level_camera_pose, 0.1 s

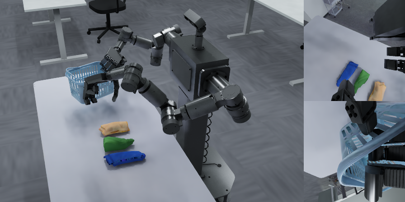R -290 1073 1887, -48 87 -8, 50 35 79, 0, tips -62 -84 119, -59 -93 117, -32 -95 99, -6 -90 64. L -233 913 1344, 25 92 -30, -95 29 10, 90, tips -59 64 140, -78 163 130, -58 193 128, -11 105 33. Base. Camera 1276, 0 56 83, 100 0 0
R427768722452587492550535579000t500500500i500500500m500500500r500500500 L442728586525592470405529510090t500500500i500500500m500500500r500500500 B500500500

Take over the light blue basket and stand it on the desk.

R424773731451587494553535577000r500500501 L442728586525592470405529510093i500499500m500499500r500500499 B500500499
